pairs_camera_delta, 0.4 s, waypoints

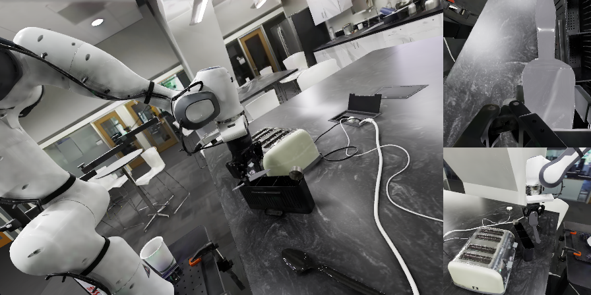R 99 94 672, 36 86 37, 67 -51 54, 57. Camera 512, -48 -82 -30

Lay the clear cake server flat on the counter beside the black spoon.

position x=+16 y=+134 z=+13 rotation rx=+19.0 ry=-4.5 rz=+8.4 grip=-40
